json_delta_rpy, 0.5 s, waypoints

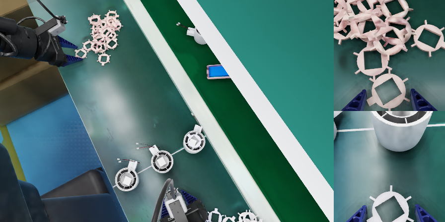R 271 -82 11, 4 68 -73, 100 -5 0, 52. L 211 477 15, 68 -3 -73, -5 -100 0, 49. Camera 265 -53 745, 15 27 -95, 88 -48 0

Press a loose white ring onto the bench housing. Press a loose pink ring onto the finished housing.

{"right": {"position": {"x": -1.1, "y": -2.4, "z": -2.0}, "rotation": {"roll": -0.2, "pitch": -0.1, "yaw": 0.2}, "grip": 0.49}, "left": {"position": {"x": 0.0, "y": 0.0, "z": -6.0}, "rotation": {"roll": -0.2, "pitch": 0.0, "yaw": 0.7}, "grip": 0.49}}
